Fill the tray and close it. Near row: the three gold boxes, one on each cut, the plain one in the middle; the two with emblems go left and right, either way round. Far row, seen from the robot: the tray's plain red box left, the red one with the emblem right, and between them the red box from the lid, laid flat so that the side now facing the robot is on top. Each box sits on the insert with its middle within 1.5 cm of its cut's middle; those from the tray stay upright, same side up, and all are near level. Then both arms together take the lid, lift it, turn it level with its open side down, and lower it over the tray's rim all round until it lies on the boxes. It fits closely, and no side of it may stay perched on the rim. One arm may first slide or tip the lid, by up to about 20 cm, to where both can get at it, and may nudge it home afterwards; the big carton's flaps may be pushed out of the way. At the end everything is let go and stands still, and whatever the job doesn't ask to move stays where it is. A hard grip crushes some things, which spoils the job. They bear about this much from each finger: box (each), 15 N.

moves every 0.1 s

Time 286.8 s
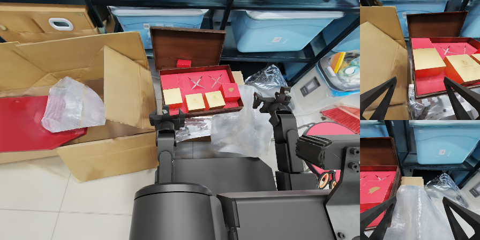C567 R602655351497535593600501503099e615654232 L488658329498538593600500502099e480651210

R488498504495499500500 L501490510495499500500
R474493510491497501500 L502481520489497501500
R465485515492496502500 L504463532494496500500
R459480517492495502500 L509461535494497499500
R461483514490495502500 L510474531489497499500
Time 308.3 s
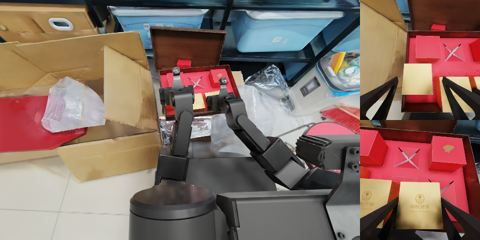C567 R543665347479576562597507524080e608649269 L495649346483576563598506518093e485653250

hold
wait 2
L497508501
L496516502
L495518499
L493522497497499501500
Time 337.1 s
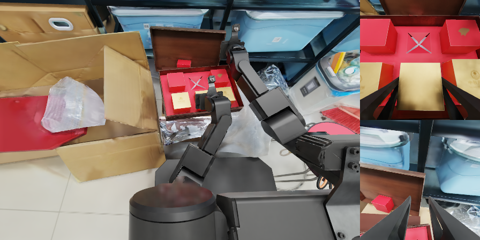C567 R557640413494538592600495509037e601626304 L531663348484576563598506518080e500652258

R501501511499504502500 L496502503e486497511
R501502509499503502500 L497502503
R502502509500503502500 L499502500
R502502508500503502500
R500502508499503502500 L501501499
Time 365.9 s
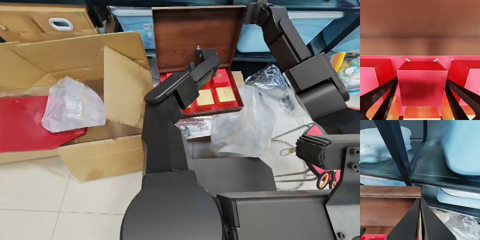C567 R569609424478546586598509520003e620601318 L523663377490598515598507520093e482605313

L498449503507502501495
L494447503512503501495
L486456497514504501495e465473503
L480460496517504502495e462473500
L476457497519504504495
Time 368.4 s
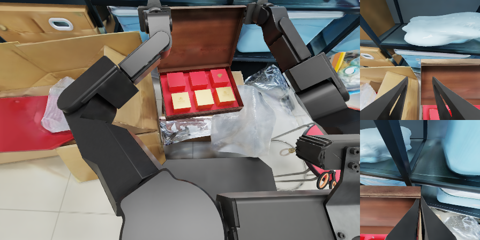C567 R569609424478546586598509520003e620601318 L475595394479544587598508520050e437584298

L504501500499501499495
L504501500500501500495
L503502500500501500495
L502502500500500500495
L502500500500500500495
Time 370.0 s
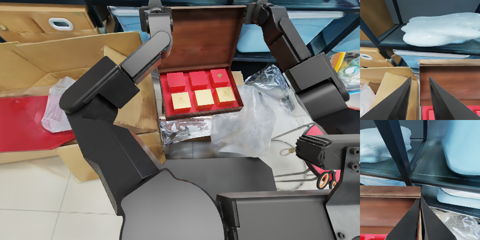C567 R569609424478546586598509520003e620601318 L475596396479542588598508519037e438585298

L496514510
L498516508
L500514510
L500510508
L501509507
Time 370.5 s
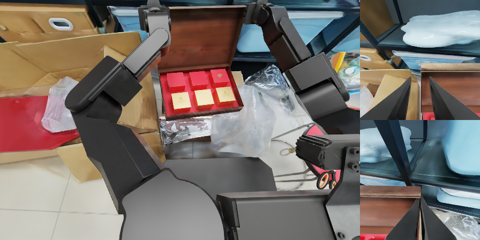C567 R569609424478546586598509520003e620601318 L474599400478543588598509520037e440586300

L500509507
L500509508
L501507506
L501506506
L501504507
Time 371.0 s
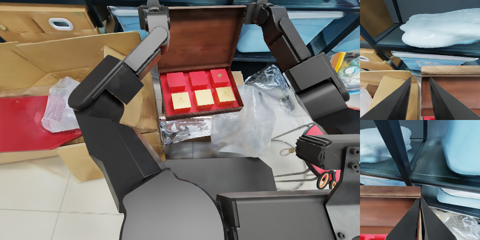C567 R569609424478546586598509520003e620601318 L473600403478543588598509520037e441587301

L501502508
L501501506
L502500504
L503498502
L503497502501501499481
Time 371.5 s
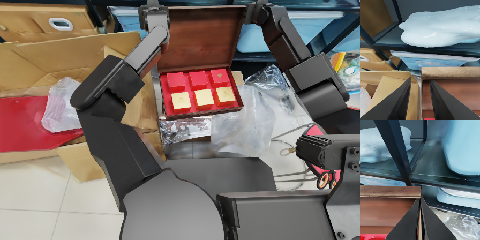C567 R569609424478546586598509520003e620601318 L472602404478544587598509520033e442587301

L503498502501501499481
L502499501500500499490
L502499501
L502498501
L501498501
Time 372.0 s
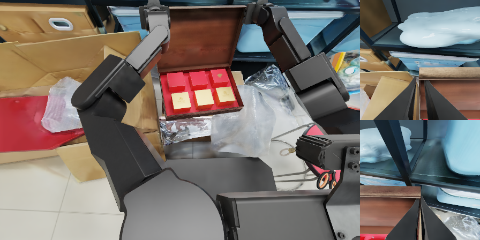C567 R569609424478546586598509520003e620601318 L473602405479544588598508519017e442587302

L499498500501500500483
L499498500500500500483
L499499500500500500494
hold
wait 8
R503490490504500500498 L502490492505501500497
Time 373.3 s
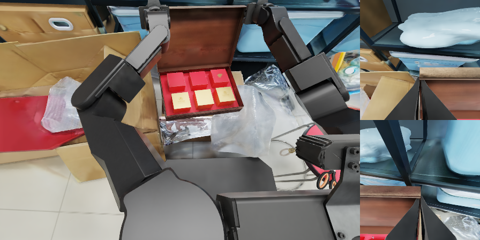C567 R570609423478545587598509520003e621602317 L473601405479543588598508519003e442588301

R506481481509502500498 L505482485510502501497
R503480469515501501498 L508486471514503501497
R501490462517500502498 L506494463517503502497
R499502470511499502498 L504505469510502502497
R501502470511499502498 L505504469510502502497
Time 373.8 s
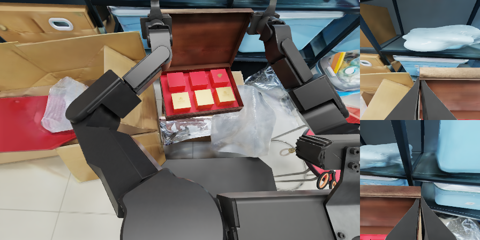C567 R573605411480525595598508518003e628614308 L476597394480523595598507519003e437594294

R503492468516500502497 L507494466516502502497
R501494471512499502498 L506498469512502501497
R502503470510500502498 L505506468510502501497e493524479
R504496466515501503498 L505500464515502503497
R500497471512500502498e503523475 L504500469512502501497
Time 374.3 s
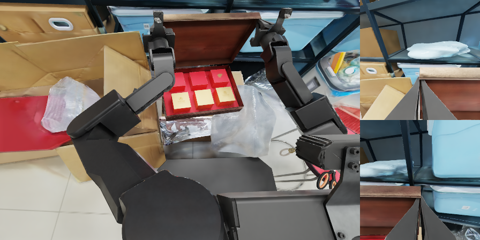C567 R576602397482501598598508518003e633624297 L479595380482498598598507518003e435602286

R502505470511500502498e502524472 L506507469510502501497
R503502467516501502498 L505503464515502502497
R501502473511500502498 L504505470511502501497
R501513475509500502498 L502516471509501501497
R503511472514501502498 L504515468514501502497
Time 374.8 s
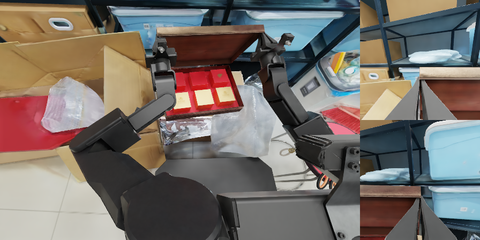C567 R578604384484477596598508518003e634634284 L481596367484474595598507518003e434611277

R501513475510501501498 L503517471510501501497
R502522475509501501498 L503525472509501501497e504529470
R502516473515501502498 L504519469514501502497e507531467
R502518479510500501498 L503521475510500501497
R503526479508501501498 L504528476507501501497
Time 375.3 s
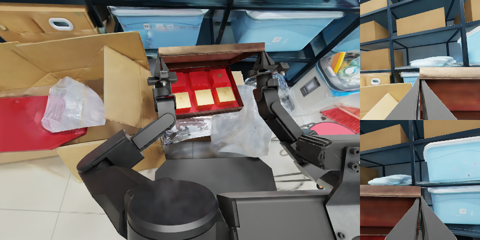C567 R579611371486456589598508519003e634641271 L483603354488454588598508518003e436622264

R502520478511501501498e493513476 L503523475511501501497
R501521480509501501498 L502523476509500500497
R501519490503501501497 L502521487
R500515492503501501497 L502517489502500500497
R501509491506501501498 L502511487505500500497
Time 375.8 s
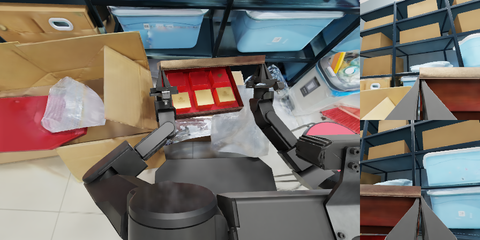C567 R581617363488443581598507519003e633645263 L484608346491440580598508518003e438628257

R500511491504501501498 L501514486504499500497
R500514492502501500497 L502517488502500500497
R500511494502501500498 L501514490502500500497
R499508495503501500498 L500510490502500500497
R500508495503501500498 L501510490502499500497
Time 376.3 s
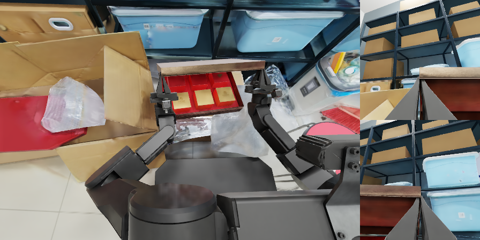C567 R581620359490437577598507519003e632646261 L484611342492434575598508518003e439631254

R500509495502501500497 L501512491501499499497
R501508495502501500498 L502512491501500499497
R500506497 L501510493
R499505500 L501507496
R499503501 L501506497
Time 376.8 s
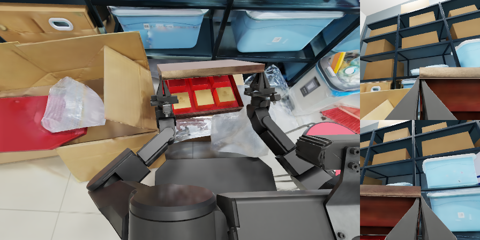C567 R581621357490435576598507519003e632646259 L484613340492433574598508518003e440632252

R499502500 L501505496
L501505496
R500502500 L501505496
R500502500 L501504497
L501503498
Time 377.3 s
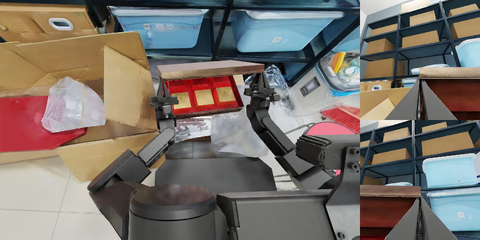C567 R581622357490436576598507518003e631647259 L484614340491433574598507518003e441633251

L501502498
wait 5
R501506497502500500508 L501506498502500500508
R502512494504500500500 L500512495504500500500
R502518493 L500517493500500500500
R501520491 L500517491
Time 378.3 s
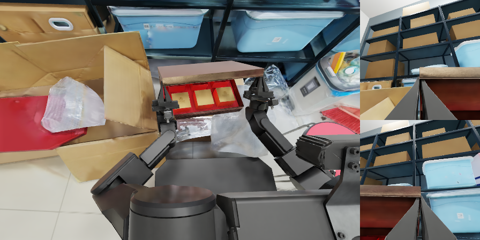C567 R582625355491432572598506518003e631647257 L485618337492431571598507518003e443635248

R501524485 L499522485497500500500
R501532481496500500500 L500530481496500500500
R500537481494500500500 L499536481495499500500
R500538482495500499500 L499537483495499500500
R500537485495500499500 L498538485495499499500
